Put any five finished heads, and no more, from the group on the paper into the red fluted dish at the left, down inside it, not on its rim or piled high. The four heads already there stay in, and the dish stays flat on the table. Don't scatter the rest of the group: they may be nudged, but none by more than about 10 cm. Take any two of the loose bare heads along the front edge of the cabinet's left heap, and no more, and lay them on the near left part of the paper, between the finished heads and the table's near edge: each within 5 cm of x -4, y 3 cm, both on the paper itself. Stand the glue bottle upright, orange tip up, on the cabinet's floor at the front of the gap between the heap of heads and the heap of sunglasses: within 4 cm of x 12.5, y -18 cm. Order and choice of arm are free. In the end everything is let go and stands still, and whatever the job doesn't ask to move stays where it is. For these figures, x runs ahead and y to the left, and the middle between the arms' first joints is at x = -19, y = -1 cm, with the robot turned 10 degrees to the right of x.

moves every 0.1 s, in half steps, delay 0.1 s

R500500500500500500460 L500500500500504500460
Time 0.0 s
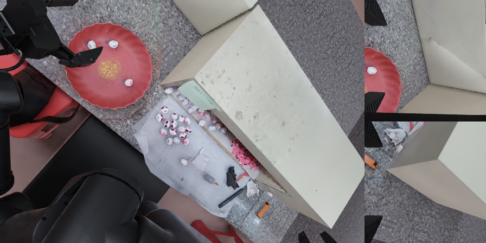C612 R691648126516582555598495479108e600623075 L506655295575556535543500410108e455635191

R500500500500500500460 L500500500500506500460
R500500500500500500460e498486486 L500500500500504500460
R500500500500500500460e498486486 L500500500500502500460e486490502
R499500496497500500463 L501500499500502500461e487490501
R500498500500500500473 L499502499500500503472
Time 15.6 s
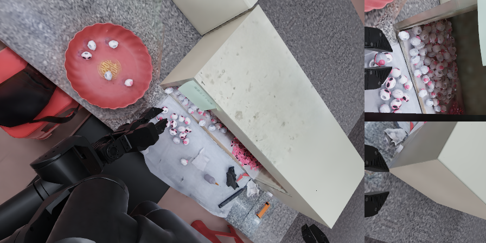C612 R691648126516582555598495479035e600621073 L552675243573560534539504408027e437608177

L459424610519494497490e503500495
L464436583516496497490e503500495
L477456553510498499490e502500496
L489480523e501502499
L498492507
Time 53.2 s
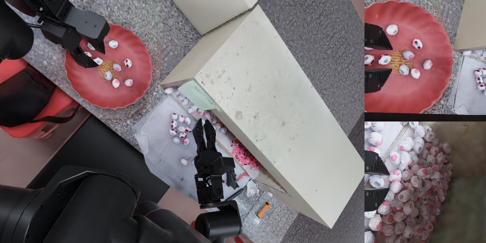C612 R594685229514557581598500482022e575638092 L506677280543587475451499413034e435613225

R498478489
R498472486
R498474486e519494485
R499484490e523498490
R500492497
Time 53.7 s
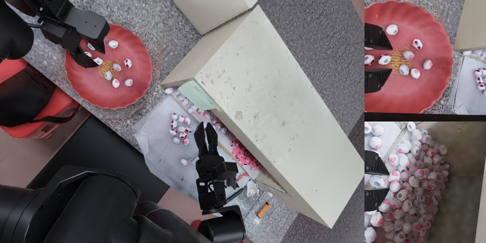C612 R594680226515557581598501482022e576637090 L506677280543587475451499413034e435613225

hold
hold
hold
R478494506501488499500e518502500
R423488510503462497500e554500494
R361490498503430497500e593494489
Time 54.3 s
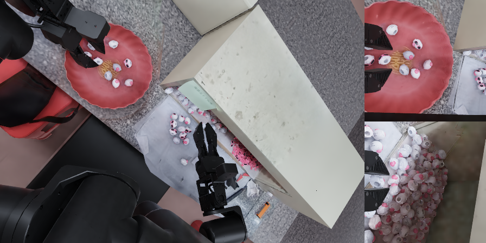C612 R587679227505557582600500494022e583636089 L506677280543587475451499413034e435613225

R329504462500412497500e621482488
R340522418495410494500e627470488
R377534396489424494500e610464490
R429528418490452495500e572474497
R475512463495480497500e531488499
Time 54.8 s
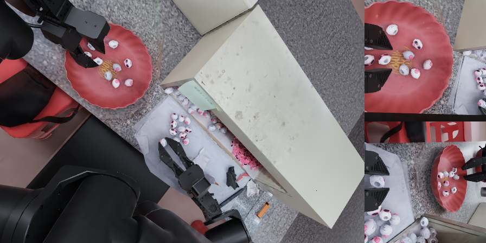C612 R553684210455561565582501557022e605631087 L506677280543587475451499413034e435613225

R495500491
R499498501
hold
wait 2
R500508500e500500500
R500522500e500500500
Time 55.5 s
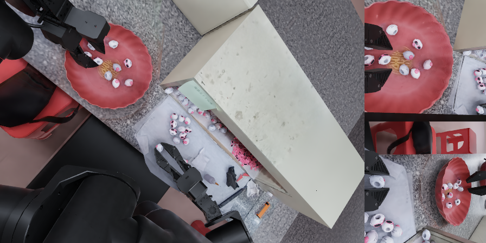C612 R552685209454562564581500558022e608630087 L506677280543587475451499413034e435613225

R500526500e500500500
R500516500e500500500
R500504503
hold
hold
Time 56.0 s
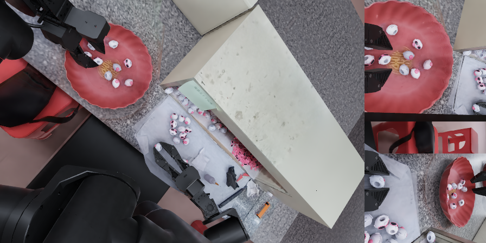C612 R552688209454562563581500559022e608630087 L506677280543587475451499413034e435613225

hold
hold
R500500500501500501514
R500500500501500501513
R503502497500500500511
hold
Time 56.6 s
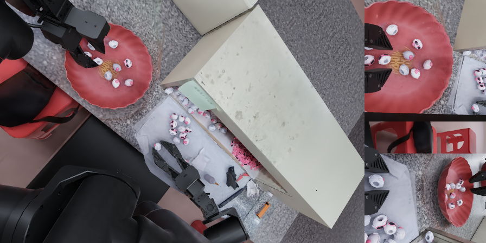C612 R552688210454561564581500559034e608630087 L506677280543587475451499413034e435613225

hold
hold
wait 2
R501488499
R503478495
R505470493
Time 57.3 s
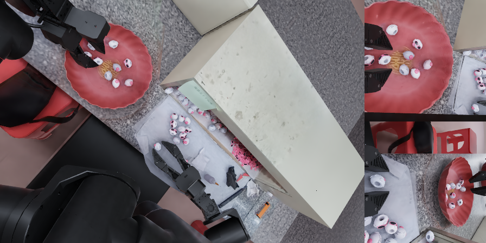C612 R552686209454561564581500559035e609630087 L506677280543587475451499413034e435613225

R505472493
R503484497
R500494497
R499500499
hold
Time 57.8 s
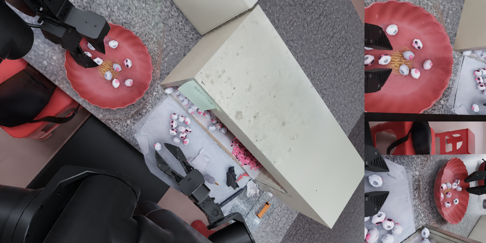C612 R553683208454561564581500559035e609629086 L506677280543587475451499413034e435613225

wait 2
R503498506500504500500e496502501
R516492524503512500500e489508502
R533484543506526500500e477514504
R552480558507538502500e466518507
R566476562507546505500e454522509
R586478560505554503500e446524511
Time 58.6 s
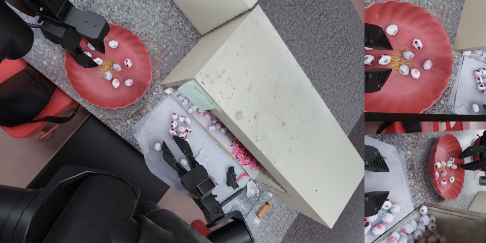C612 R563679219471558576593499536035e603632087 L506677280543587475451499413034e435613225

R597484548501560504500e440524514
R602486532498562504500e435524515
R604492517497560503500e434520516
R599498500494558503500e435516515
R589506482490554504500e438512515
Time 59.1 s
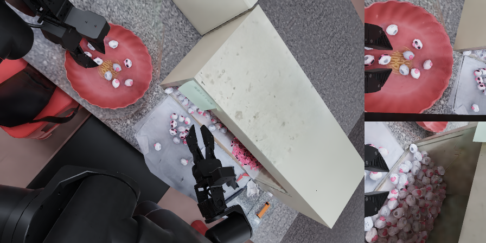C612 R590677225514560579599500483035e589637091 L506677280543587475451499413034e435613225

R575508473490548504500e445508514
R560506471493540504500e454506512
R541508474493528504500e464502508
R524506481494516503500e478502506
R510500493497508500500e490500504
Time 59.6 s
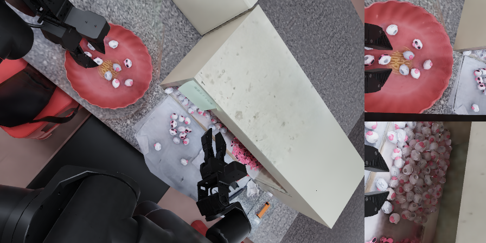C612 R603679219534566567589500454035e579639093 L506677280543587475451499413034e435613225

hold
hold
hold
hold
R505514512e504504507
R517542531e510512523
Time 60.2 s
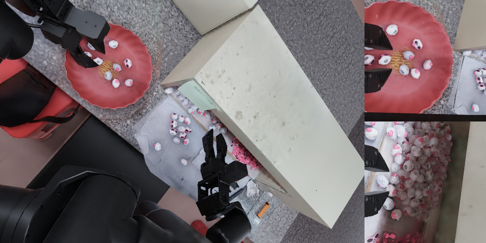C612 R604679219536566566588500453035e578639095 L506677280543587475451499413034e435613225

R521548535e511514528
R516528521e508508515
R508506506
R504498502
hold
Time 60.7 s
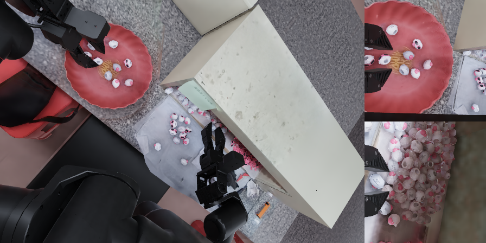C612 R606686224535566566588500453035e579641098 L506677280543587475451499413034e435613225

hold
R503500500501500499480
R503500500501500501480
R500502497500500500485
R500502497500500500491
R499504499500500500491
